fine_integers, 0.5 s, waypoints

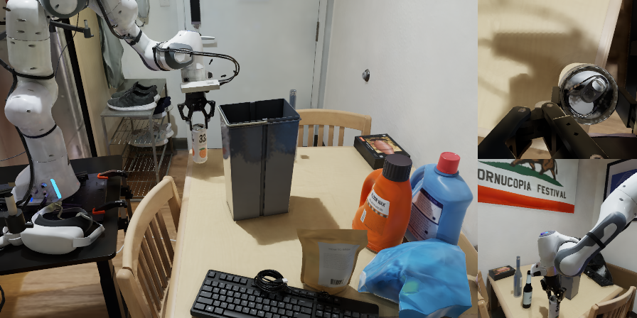R 512 100 172, 0 -24 -97, -100 -3 0, 54. Camera 356 -1301 850, 19 84 -50, 98 -22 -1
51161,9998,17241,21238,-20655,2516,5443

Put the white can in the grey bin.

51584,8159,39028,21456,-20717,3361,5405
